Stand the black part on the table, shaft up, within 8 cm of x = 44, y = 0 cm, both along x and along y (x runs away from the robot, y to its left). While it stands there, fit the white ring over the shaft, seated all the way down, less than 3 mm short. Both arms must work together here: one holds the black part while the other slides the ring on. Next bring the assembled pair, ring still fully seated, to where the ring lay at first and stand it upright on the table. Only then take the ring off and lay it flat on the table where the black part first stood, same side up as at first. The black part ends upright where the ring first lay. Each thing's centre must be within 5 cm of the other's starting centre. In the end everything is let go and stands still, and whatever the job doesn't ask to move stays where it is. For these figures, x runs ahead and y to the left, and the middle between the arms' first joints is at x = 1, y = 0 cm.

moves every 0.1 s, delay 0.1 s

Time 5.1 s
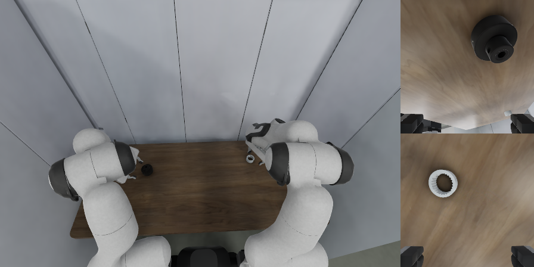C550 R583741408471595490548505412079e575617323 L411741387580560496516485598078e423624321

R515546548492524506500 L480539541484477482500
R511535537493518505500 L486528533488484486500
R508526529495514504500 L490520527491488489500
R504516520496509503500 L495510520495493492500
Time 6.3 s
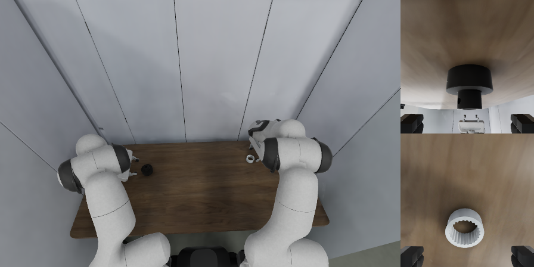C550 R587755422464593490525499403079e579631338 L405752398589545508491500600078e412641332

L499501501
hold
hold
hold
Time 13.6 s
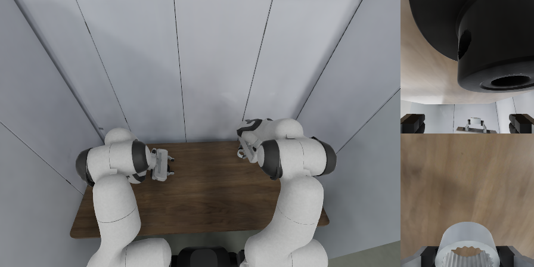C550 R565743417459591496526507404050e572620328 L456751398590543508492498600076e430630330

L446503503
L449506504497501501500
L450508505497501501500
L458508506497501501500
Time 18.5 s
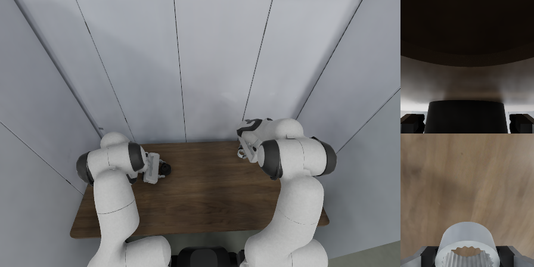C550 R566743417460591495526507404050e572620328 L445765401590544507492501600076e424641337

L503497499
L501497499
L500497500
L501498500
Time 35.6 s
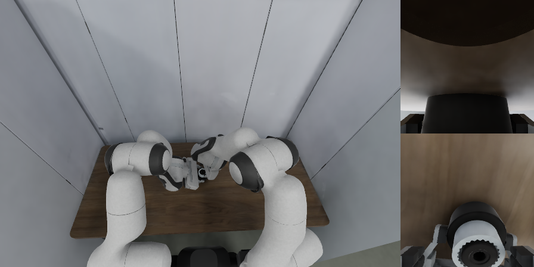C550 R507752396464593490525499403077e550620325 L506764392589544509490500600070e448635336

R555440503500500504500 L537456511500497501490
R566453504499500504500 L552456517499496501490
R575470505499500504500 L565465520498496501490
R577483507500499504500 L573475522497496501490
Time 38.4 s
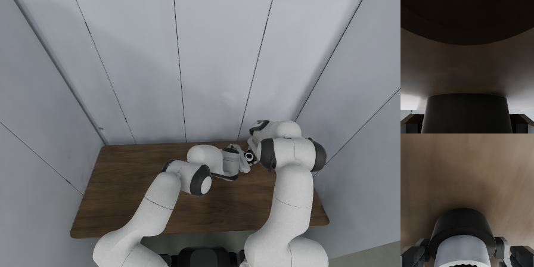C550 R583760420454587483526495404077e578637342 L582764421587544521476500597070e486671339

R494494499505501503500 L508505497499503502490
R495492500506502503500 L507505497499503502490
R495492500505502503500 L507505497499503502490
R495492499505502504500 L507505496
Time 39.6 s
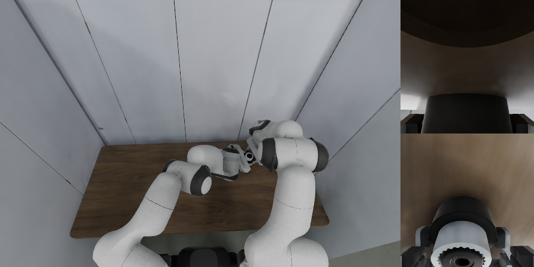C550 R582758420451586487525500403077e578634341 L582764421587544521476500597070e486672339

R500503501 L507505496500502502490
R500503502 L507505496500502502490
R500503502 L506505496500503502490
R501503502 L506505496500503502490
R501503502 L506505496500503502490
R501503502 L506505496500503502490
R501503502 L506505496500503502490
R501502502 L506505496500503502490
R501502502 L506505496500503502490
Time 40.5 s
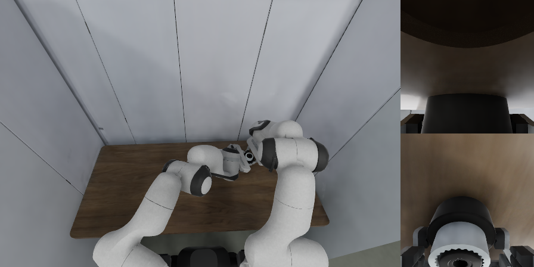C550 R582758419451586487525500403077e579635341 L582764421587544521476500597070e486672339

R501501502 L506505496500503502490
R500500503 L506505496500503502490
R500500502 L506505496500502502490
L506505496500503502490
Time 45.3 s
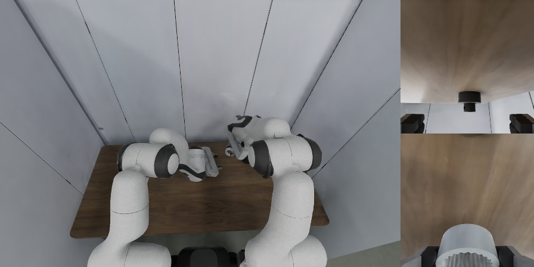C550 R539744419450586487523499403049e564625333 L524751405587545522476500597076e453633334

R416499476502505499490 L408459444500506500500
R418499478502505499490 L409459445500505499500
R418499479502505499490 L410460445499505499500
R418500480501505499490 L411461445499504499500
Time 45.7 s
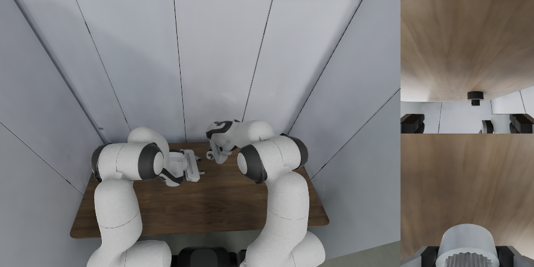C550 R510745414450586489519499402049e554625331 L497745394587545519479499598076e443622324

R418503483501505499490 L412461445499504499500
R417506485501504499490 L414462445499504499500
R416508490501504499490 L416462446499504499500
R414509494502505500490 L418463447499503499500
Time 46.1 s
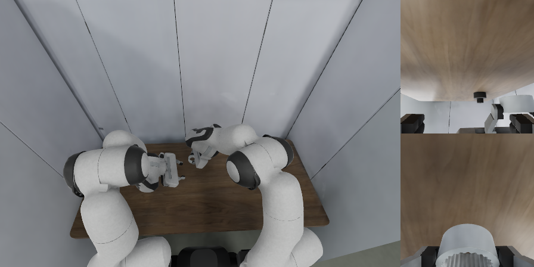C550 R482745406450586491516498401049e544627329 L470739382588545516483499598076e435614313

R413510496502505500490 L419463448498503499500
R412510497502505500490 L421464448498503498500
R411510499502504500490 L422464449498503498500
R410510500502504500490 L423465450498503498500
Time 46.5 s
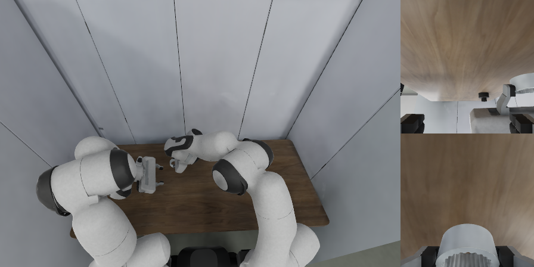C550 R454747401450586492512498401049e532634329 L443732371588546514485498599076e429610304

R413511502502503499490 L424466451498503498500
R415513504503503499490 L424467453498503498500
R429521508503502499490 L427468457498503498500
R441529510504502499490 L430469460498504498500
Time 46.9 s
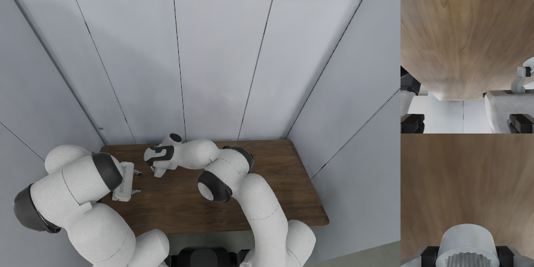C550 R427750396449586493509497400049e520645328 L417726358587547513486499599076e423608297

R462534514504501499490 L444473467498504497500
R478535517504501499490 L455477473498504497500
R491528518503501499490 L476484482498504497500
R498521518503500499490 L492489488498504497500
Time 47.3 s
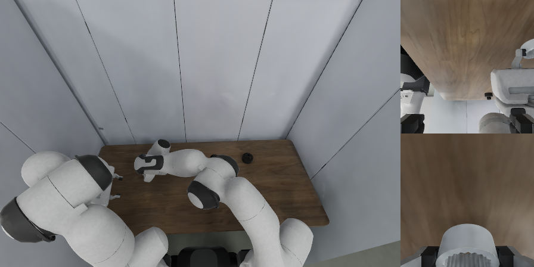C550 R416760395450586493508497400049e512657328 L400721350587548512487498599076e419608294

R500513517504500499490 L502492491498504496500
R501508514504500500490 L506492492497503496500
R501506512504500500490 L507491491497503497500
R501505511503500500490 L506490492497503497500
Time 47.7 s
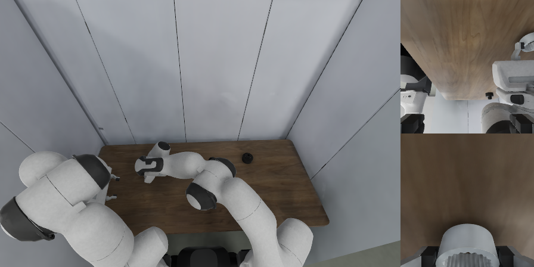C550 R416765397450586494508497400049e511662329 L399721350588546511489498599076e418609295

R501505511503499500490 L505491493498502498500
R501505510503499500490 L503492495
R502505509503499500490 L502494497
R503505508503499499490 L502495498
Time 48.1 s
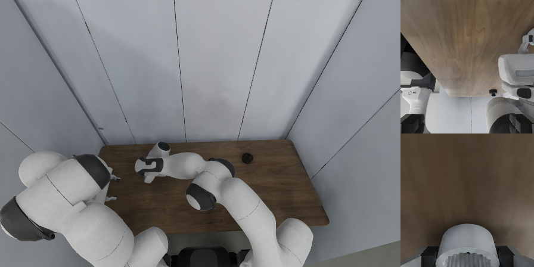C550 R416766397449586494507498400049e511663329 L400720348589544508491499600076e418609295

R504505508503499499490 L502496499
R504505508503499499490 L502498499
R504505507503499499490 L502500499
R504505507503499499490 L502501499
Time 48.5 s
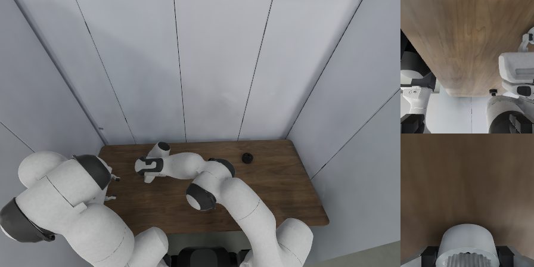C550 R415766397449586494508498400049e511663329 L400719349589545508491500600076e419609294

R504505507 L502502498
R504505506 L502502499
R504504505
R504504504
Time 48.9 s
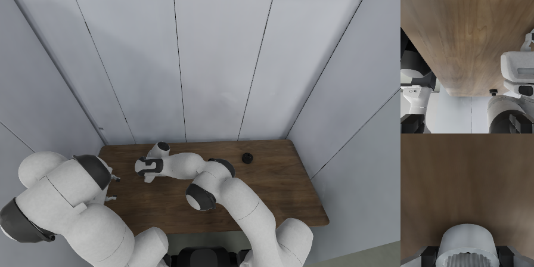C550 R415766398450586496508500400049e511664329 L400719348589545508491501600076e419609294

R504504503
R504504503
R504504503
R504504502
R504504502
R504504502
R504504502
R504504502
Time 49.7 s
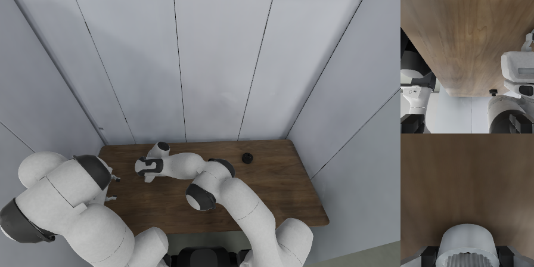C550 R415766399450586496508500400049e511664329 L400719348589545508491500600076e419608294

R504504502
R502499502
R499493502
R499491501500501500530
R499488501500501500530
R501477501500501500524
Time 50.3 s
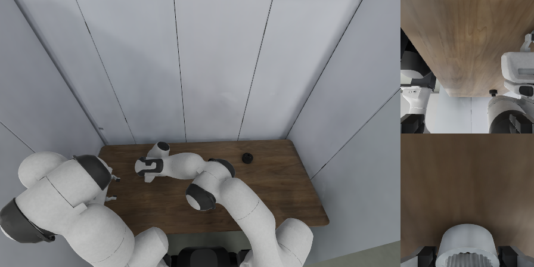C550 R415766399450586496508500400076e511664329 L400719348589545508491500600076e419608294

R504465502
R512449501
R521436500
R529436495
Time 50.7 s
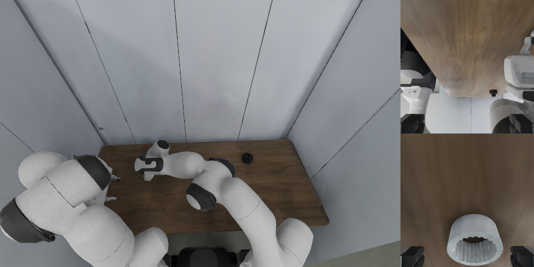C550 R415759401449586499508503400078e512660329 L400719348589545508491500600076e419608294

R534441491497499499500
R530457487496499498500
R524471484496498498500
R518482483496498498500
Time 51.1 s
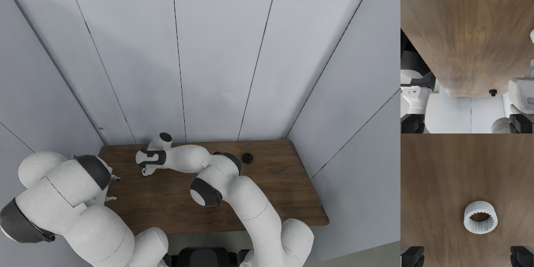C550 R420748403449586499506503400078e515651328 L400719348589545508491500600076e419608294

R513487484497498498500
R511488486497498499500
R510486487497498499500
R508485489498498499500
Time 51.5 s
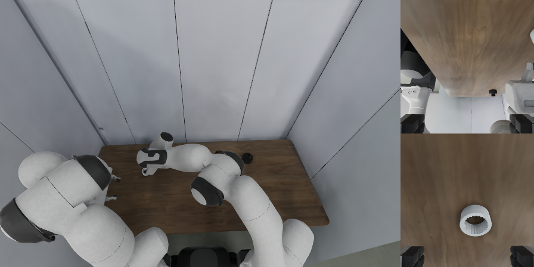C550 R422748401450586498507501400078e517648327 L400719348589545508491500600076e419608294

R507487492
R506491495
R505497497
R503501499
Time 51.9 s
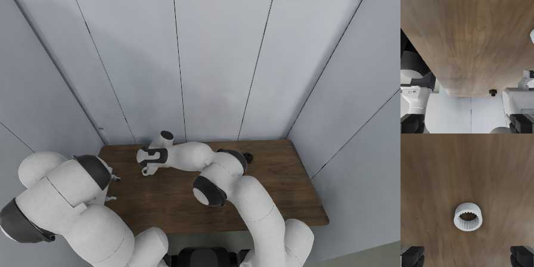C550 R424744399450587496508500400078e518645326 L400719348589545508491500600076e419608294

R500504501
R498503502
R497502502
R496501503
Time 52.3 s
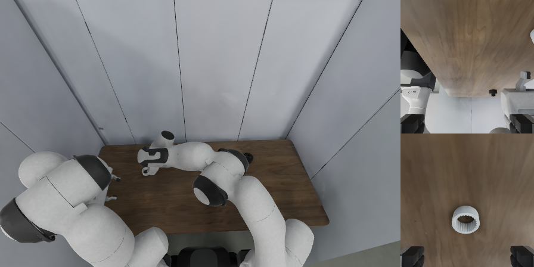C550 R425744399451587496508500400078e518644326 L400719348589545508491500600076e419608294

R496501503
R496501503
R496501503
R496501503
R496501503
R497502503
R497502502
R498502501
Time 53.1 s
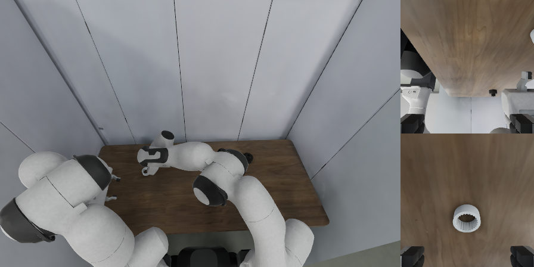C550 R424744399450587496508500400078e518644326 L400719348589545508491500600076e419608294

R499502500
hold
hold
hold
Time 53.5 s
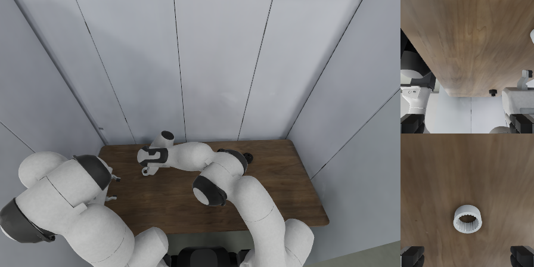C550 R424745399450587496508500400078e518645326 L400719348589545508491500600076e419608294

hold
hold
hold
hold
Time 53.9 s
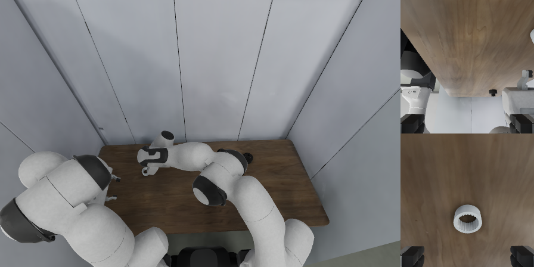C550 R424745399450587496508500400078e518645326 L400719348589545508491500600076e419608294

hold
hold
hold
hold
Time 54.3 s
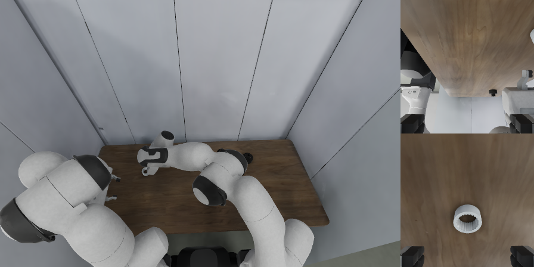C550 R424745399450587496508500400078e518645326 L400719348589545508491500600076e419608294

hold
hold
hold
hold
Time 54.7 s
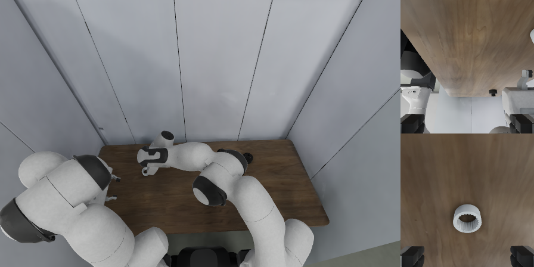C550 R424745399450587496508500400078e518645326 L400719348589545508491500600076e419608294

done
